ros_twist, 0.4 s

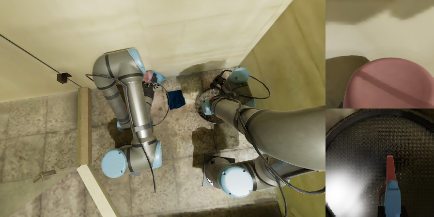R 430 -252 135, -1 -1 -100, 85 -53 -1, 15. L 522 195 163, 97 0 -25, 21 -53 82, 81. Camera 101 11 1059, 24 9 -97, 13 -99 -6

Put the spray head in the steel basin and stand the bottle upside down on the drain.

right_twist: {linear: {x: 0.000, y: 0.000, z: 0.000}, angular: {x: 0.00, y: 0.00, z: 0.00}}
right_gripper: {position: 0.000}
left_twist: {linear: {x: 0.030, y: -0.009, z: -0.065}, angular: {x: 1.58, y: 0.34, z: -0.56}}
left_gripper: {position: 0.042}
